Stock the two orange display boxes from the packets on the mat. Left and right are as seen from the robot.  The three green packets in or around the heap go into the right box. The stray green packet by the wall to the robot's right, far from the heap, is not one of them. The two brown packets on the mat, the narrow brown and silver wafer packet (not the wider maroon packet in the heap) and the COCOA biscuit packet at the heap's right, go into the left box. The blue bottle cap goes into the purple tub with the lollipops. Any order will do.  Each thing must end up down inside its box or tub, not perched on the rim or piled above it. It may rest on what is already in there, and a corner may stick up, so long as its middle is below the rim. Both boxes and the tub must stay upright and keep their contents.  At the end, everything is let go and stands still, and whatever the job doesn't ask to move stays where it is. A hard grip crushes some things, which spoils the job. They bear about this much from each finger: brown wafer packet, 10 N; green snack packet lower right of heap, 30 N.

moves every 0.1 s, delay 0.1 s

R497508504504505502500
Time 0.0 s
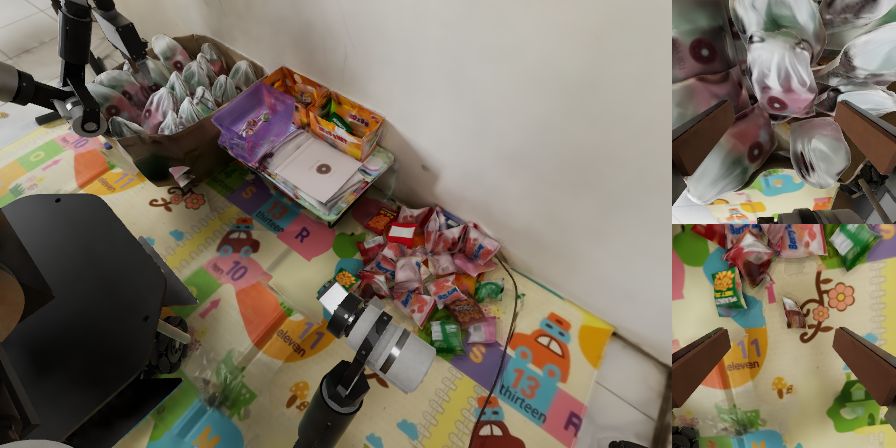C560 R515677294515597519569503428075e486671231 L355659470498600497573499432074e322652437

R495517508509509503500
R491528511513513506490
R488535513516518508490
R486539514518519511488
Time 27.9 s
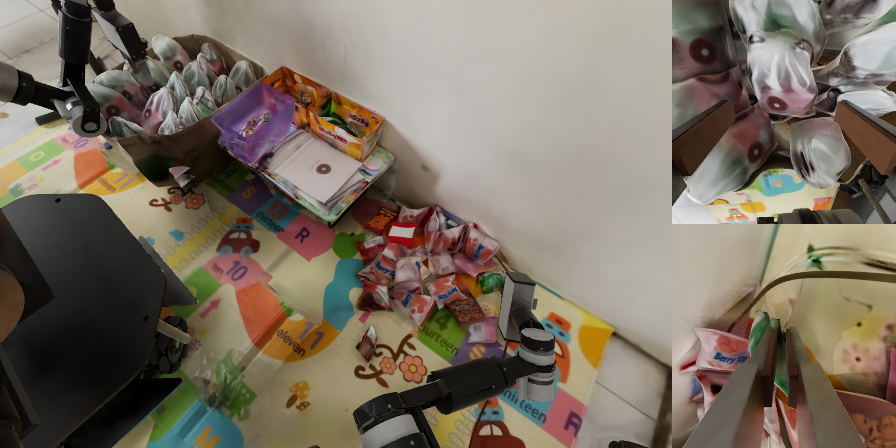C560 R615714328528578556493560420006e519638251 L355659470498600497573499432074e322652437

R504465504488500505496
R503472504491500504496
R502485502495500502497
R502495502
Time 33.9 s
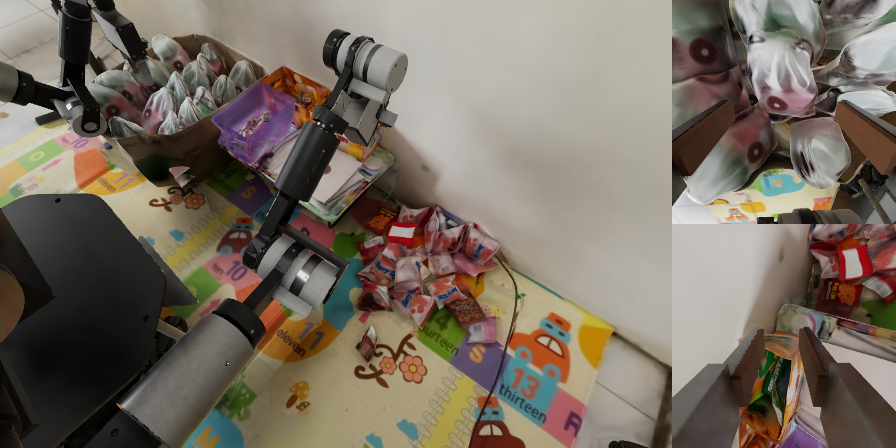C560 R529644397534587534461547421025e475628309 L355659470498600497573499432074e322652437

R536512449492492498500
R536517450492491498500
R537520452492491497500
R536524453492491497500
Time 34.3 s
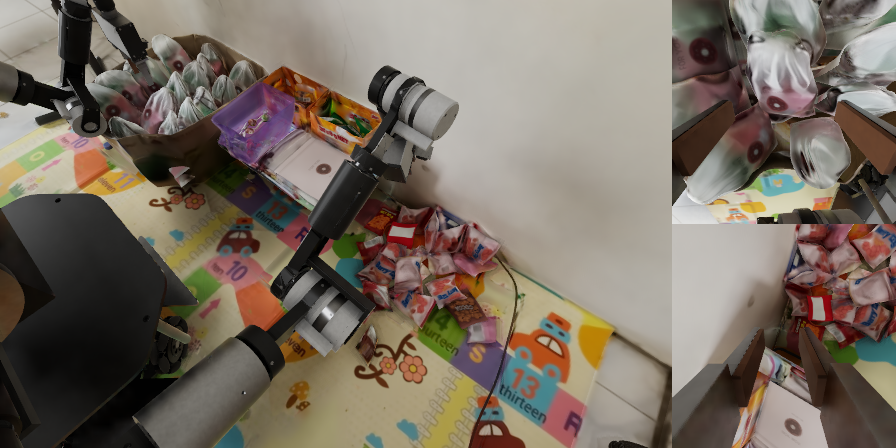C560 R544650375533590528474537411025e486636298 L355659470498600497573499432074e322652437

R535527454492491497500
R535531455492491496500
R534534457492491496500
R533536458492491496500
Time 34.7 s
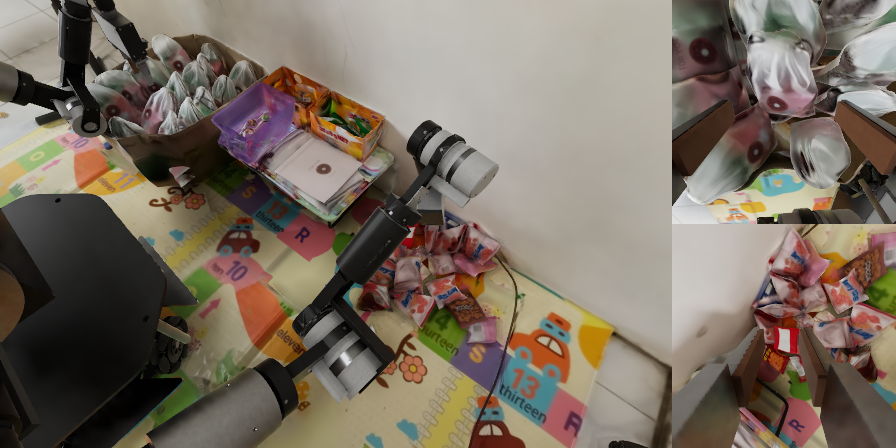C560 R560662355535591522490527404025e494644284 L355659470498600497573499432074e322652437

R533536459493490495500
R533537458492490496500
R533537458492491496500
R531539461492491496500e504514469
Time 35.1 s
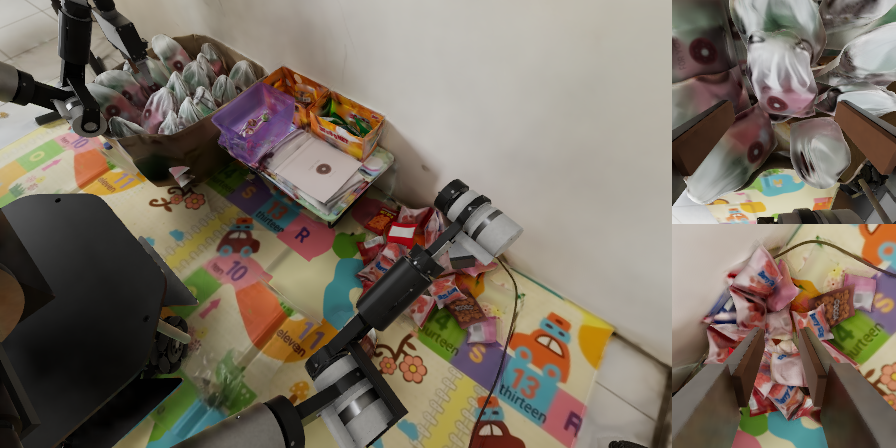C560 R575678337538591517507515401025e499651268 L355659470498600497573499432074e322652437

R529543462492491497500
R523546469493492497500
R518548474494493497500
R511539483496495499500
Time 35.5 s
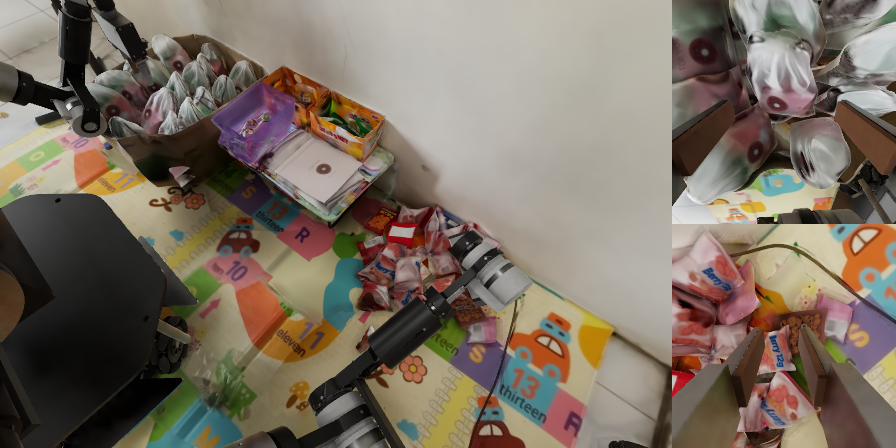C560 R587697323542590513522504402025e501656257 L355659470498600497573499432074e322652437

R505530491497497500500
R502515496
R499503498
hold
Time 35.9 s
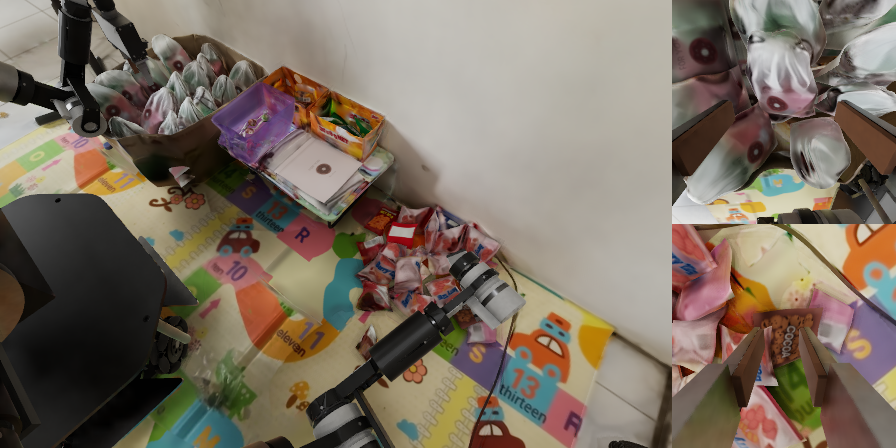C560 R589707320542590511526500403025e500658253 L355659470498600497573499432074e322652437

hold
hold
R511510503496500500500
R521519505492500500500
R524520507490500500500
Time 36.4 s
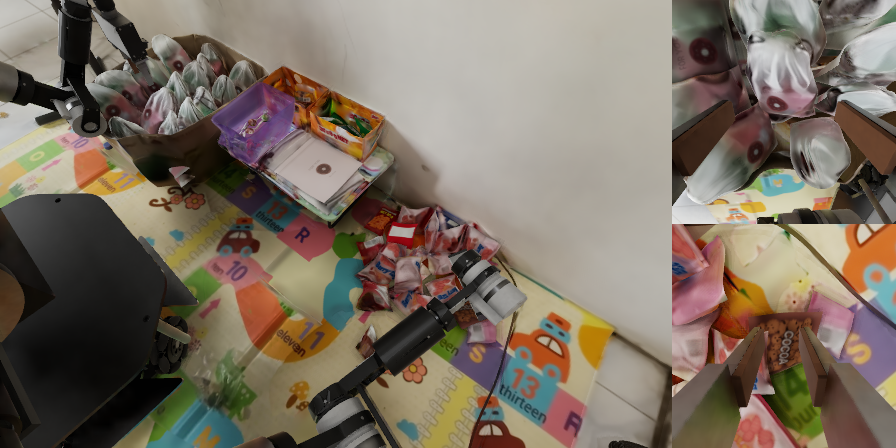C560 R593710320542590507526496403025e502655257 L355659470498600497573499432074e322652437

R526522507489500501500
R522522506491500501500
R517522506493500500500
R509521504496500501500
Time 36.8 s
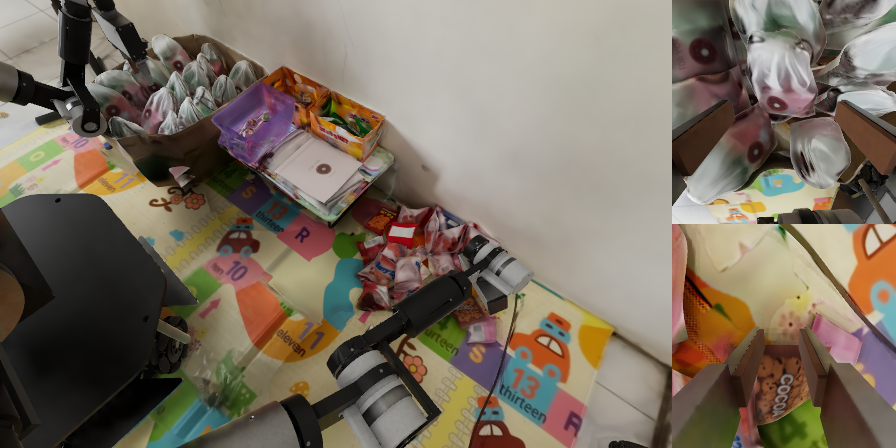C560 R603721322542591494526482405025e509639271 L355659470498600497573499432074e322652437

R502517502
R497513499e501489509
R493510498
R485506489499501502500
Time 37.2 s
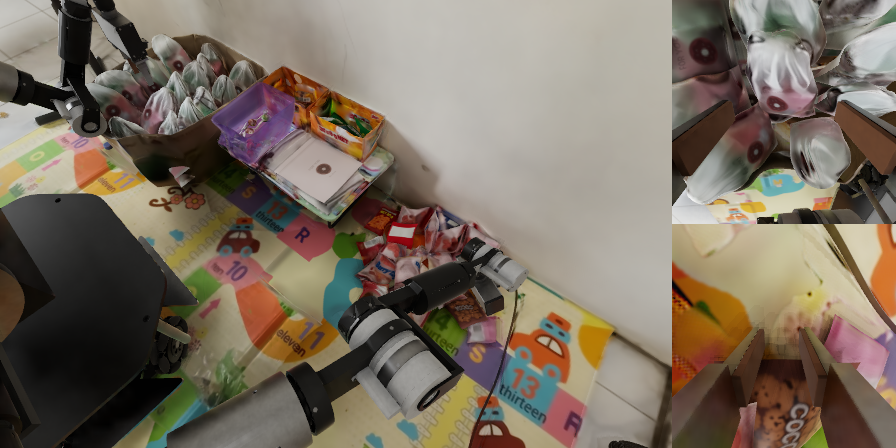C560 R603729323541591492526480406025e512628279 L355659470498600497573499432074e322652437

R478502481499501504500e482561459
R477505473499501505500
R477503474499501505500
R477502474499501505508
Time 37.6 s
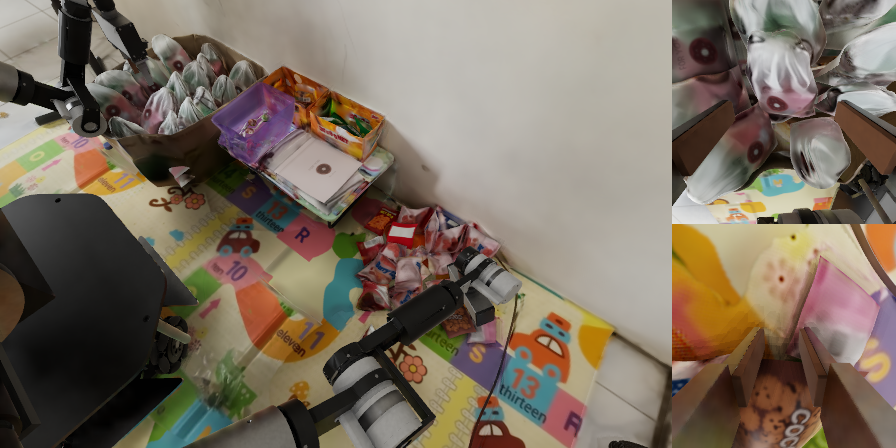C560 R594730315535593490526480405025e507646266 L355659470498600497573499432074e322652437

R476502474498501505508
R478502475498501505518
R480501477499501504516
R481501476500508503515
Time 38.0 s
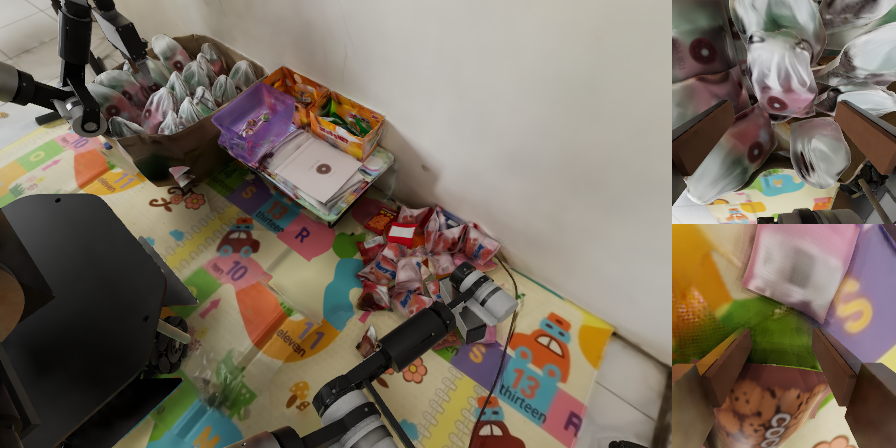C560 R584730304527595487526480406046e503655256 L355659470498600497573499432074e322652437

R481502475500514503510
R484501479500521502500
R486500482500527500500
R485500485500528500500
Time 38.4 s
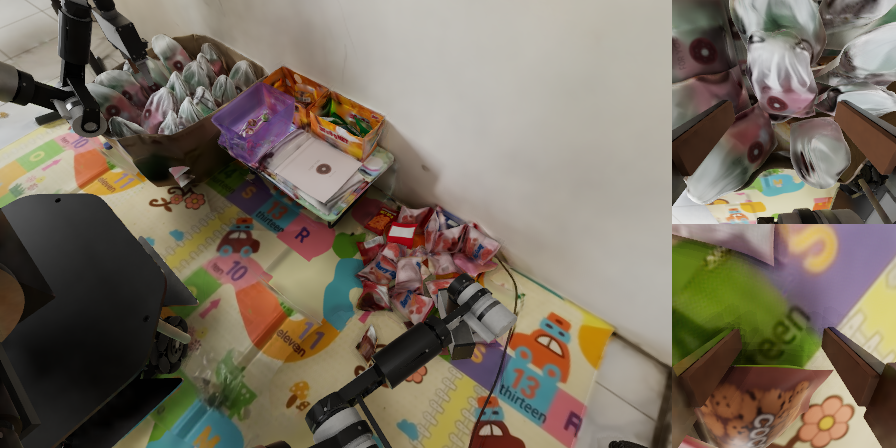C560 R576730293519596480500480402058e500659251 L355659470498600497573499432074e322652437

R484500486500528500500
R485500490500524500500
R486501492500521500500
R500494492500511500500
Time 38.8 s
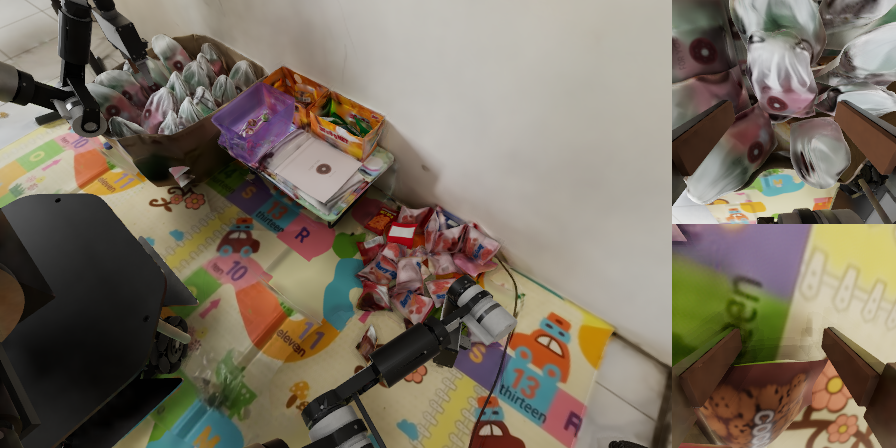C560 R569730288510596474461480410058e499659252 L355659470498600497573499432074e322652437

R513487493
R510477491505496502500
R505469490510492504500
R499479488515488505495
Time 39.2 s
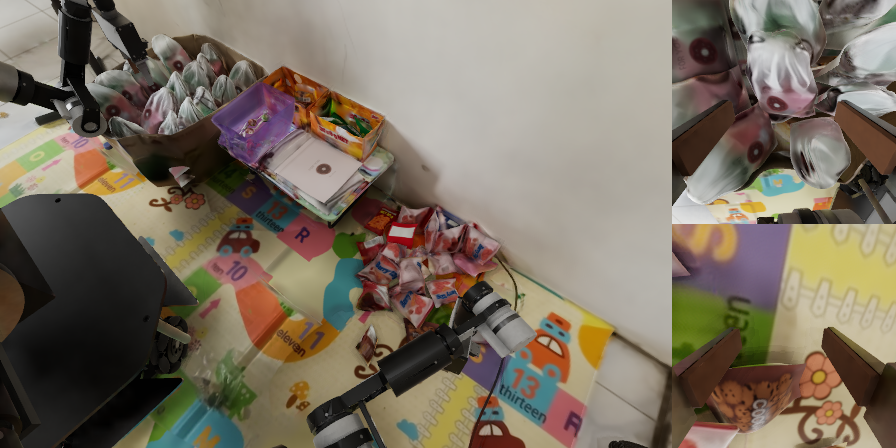C560 R572722284507598480461484409058e500659248 L355659470498600497573499432074e322652437

R493490487520485506495
R490495485521484504495
R490497485522483503500
R490498485522484502494
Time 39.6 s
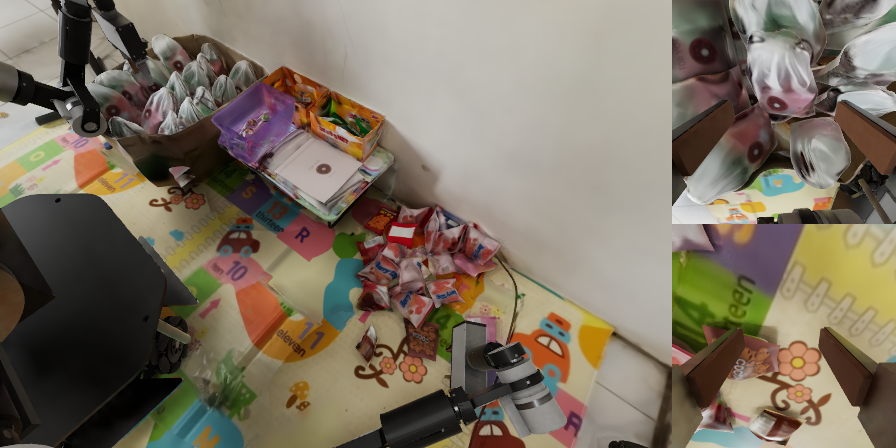C560 R569717280500599512485512402053e498663231 L355659470498600497573499432074e322652437

R490498486522484501495
R489498486522484499494
R489497486523485498495
R489497486522487497495
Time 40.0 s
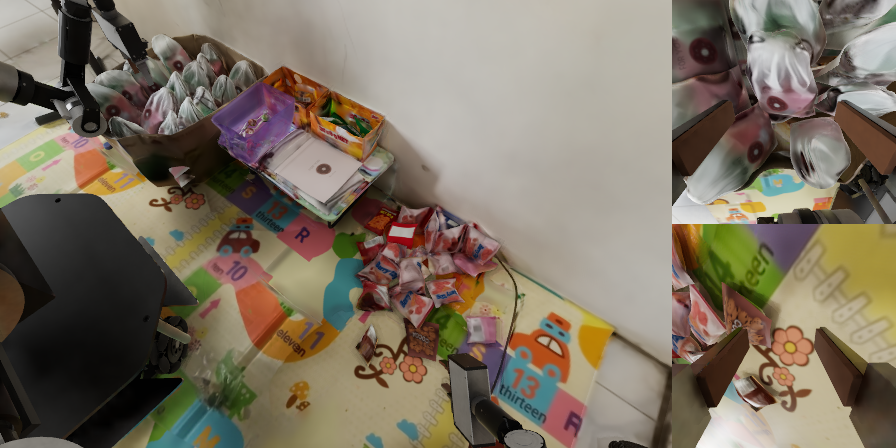C560 R564715275493589545510546412047e492667216 L355659470498600497573499432074e322652437

R491497487520489497500
R493499491515491497500
R495499493511495497500
R497500496505498499500
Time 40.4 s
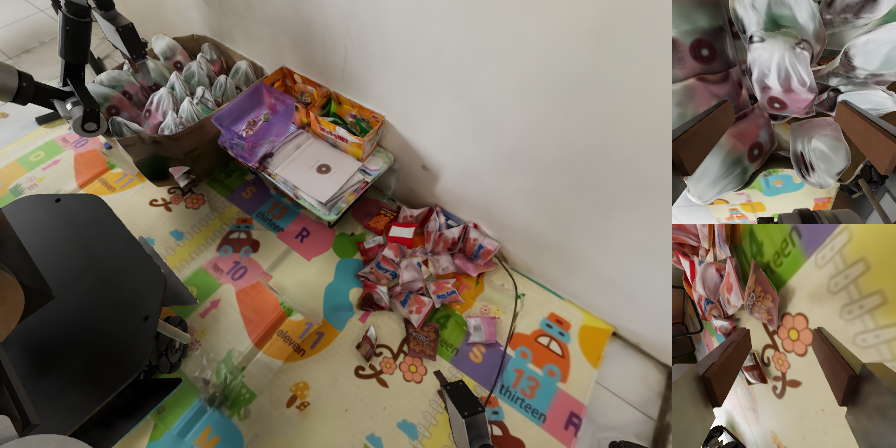C560 R561714270488574567526567431044e488668208 L355659470498600497573499432074e322652437

hold
hold
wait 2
R502507508504495502500
R504515516508491503500
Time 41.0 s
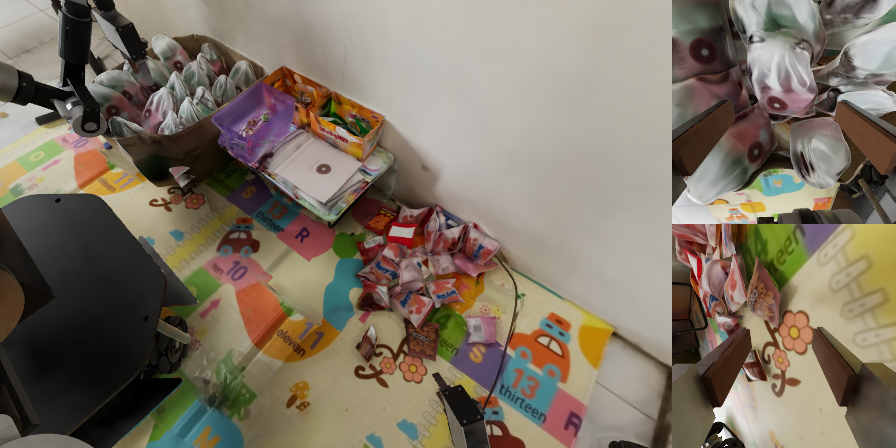C560 R560715270486571569528570434044e489667208 L355659470498600497573499432074e322652437

R507517520509491503500
R507518522510490503500
R506514518509491503500
R505509514508494502500
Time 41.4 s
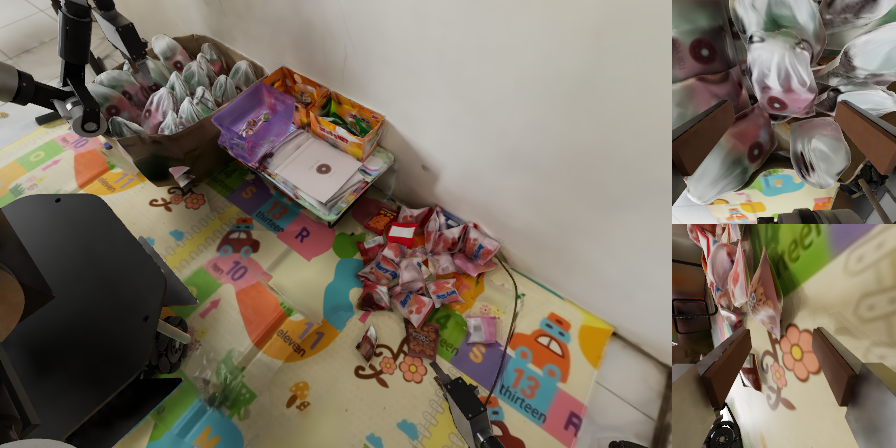C560 R562723278471560575533579449044e501660215 L355659470498600497573499432074e322652437

R501503513504497501500
R497499513
R495500513
R494500513
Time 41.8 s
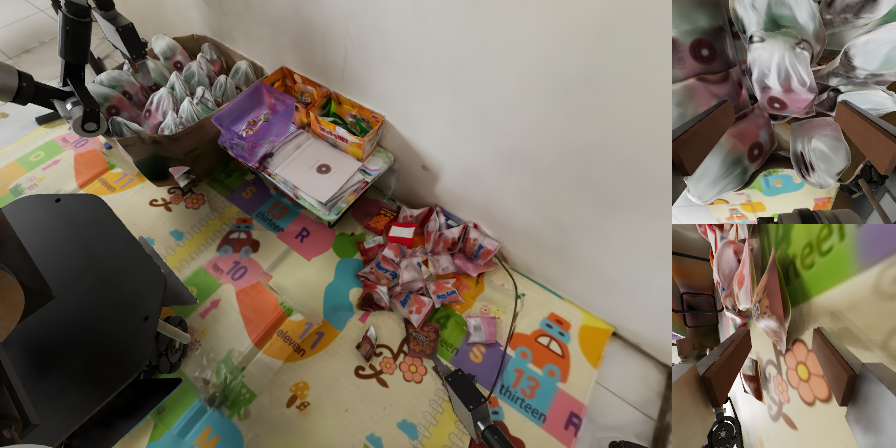C560 R562725284467556576534582454044e508654220 L355659470498600497573499432074e322652437

R494500512
R495501512
R497501506500500500482
R500501500500500500482
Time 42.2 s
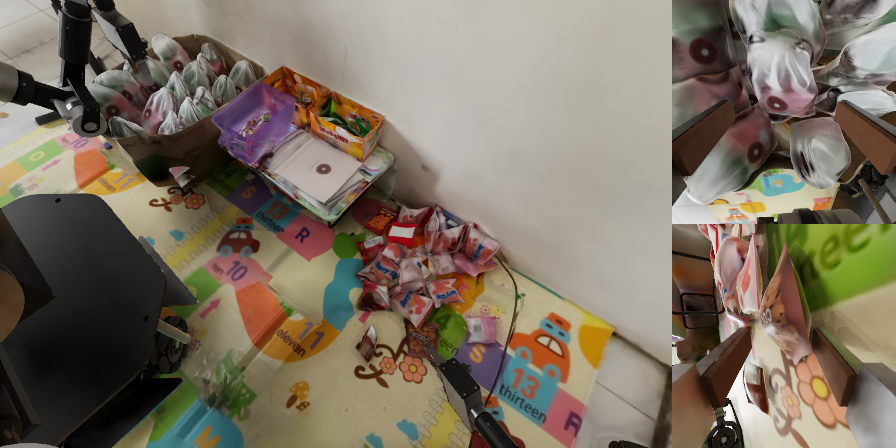C560 R560725289467556576534582454038e505657222 L355659470498600497573499432074e322652437

R502502498500500500478
R502502497500500500482
R502502497500500500483
R502502497500500500487
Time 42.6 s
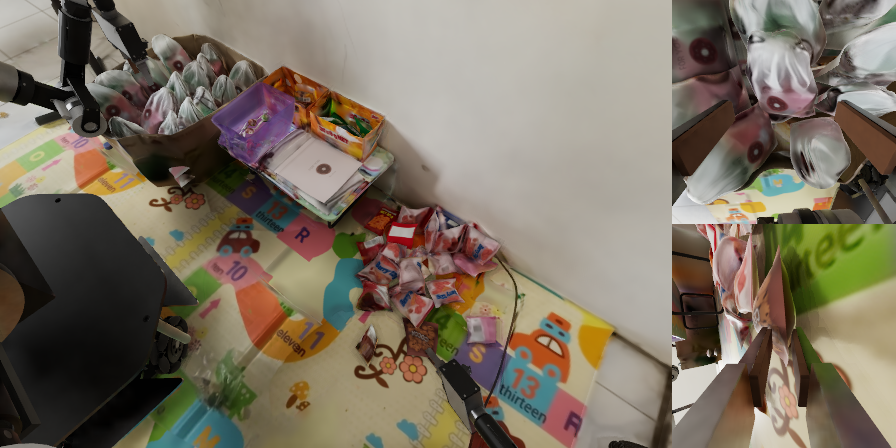C560 R560726288467556576534582454012e506656222 L355659470498600497573499432074e322652437

R502502498500500500492
R502501498500500499492
R502497489500500499492
R501494480
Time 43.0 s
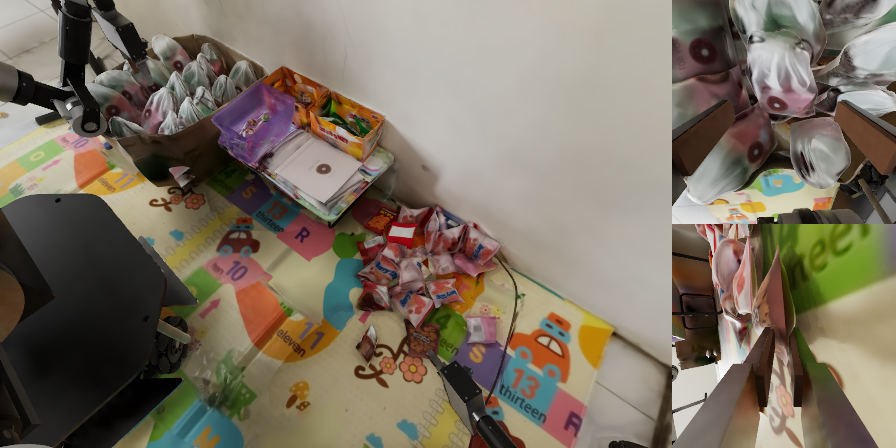C560 R561726287468556577534582455010e507656221 L355659470498600497573499432074e322652437

R502485478496500498492
R502478478492500497492
R499466489482500493492
R498454501474500489491
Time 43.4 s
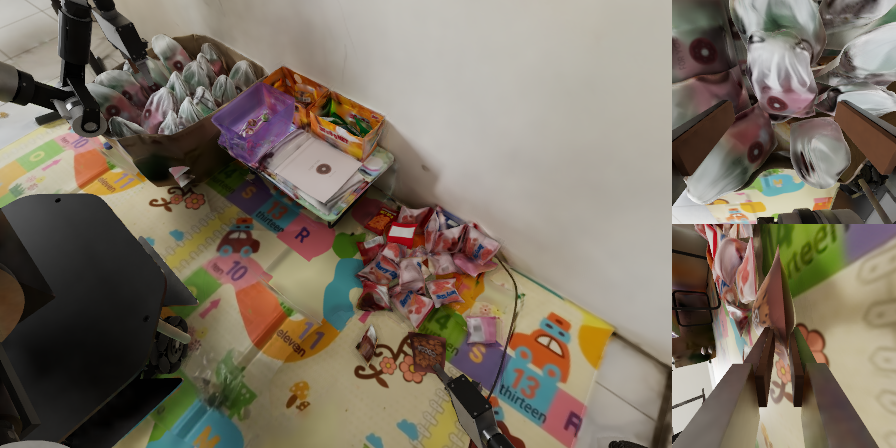C560 R562717278470565570537575446010e503659216 L355659470498600497573499432074e322652437

R497461504478499490492
R500468503483500492492
R501482502491500495492
R501496501
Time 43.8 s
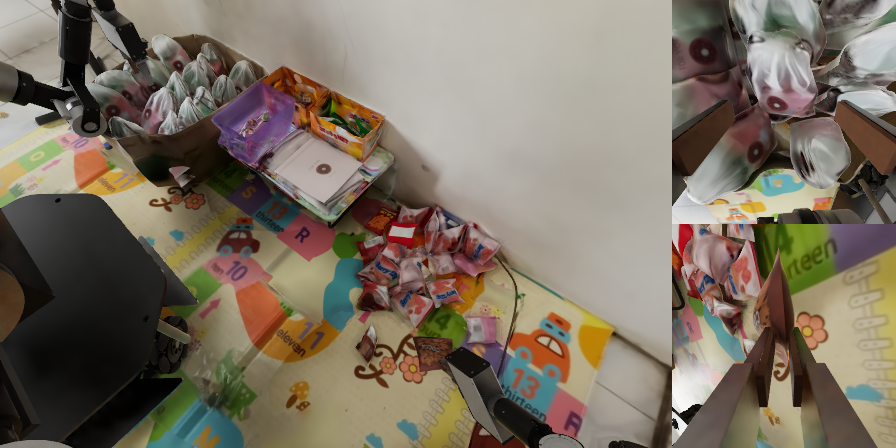C560 R561702279480586547545550427009e500661217 L355659470498600497573499432074e322652437

hold
hold
R495493510501498499492
R490486520503496498492
R484478532504494496492
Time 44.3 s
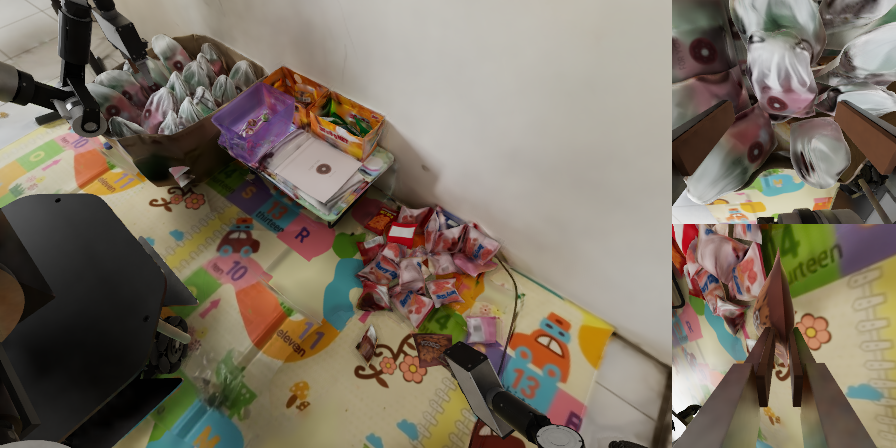C560 R560699282481586547548550428009e500661219 L355659470498600497573499432074e322652437

R480472541505493495492
R478470545506492494492
R477469546505491493492
R477468546505491494492
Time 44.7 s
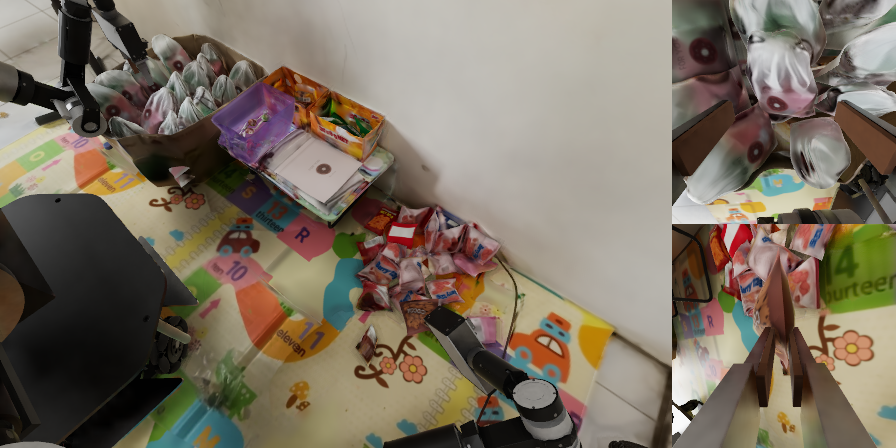C560 R551687300482584551560551438009e498663228 L355659470498600497573499432074e322652437

R477467547506492494492
R477468547506492493492
R477468547506492493492
R477467547505492493492
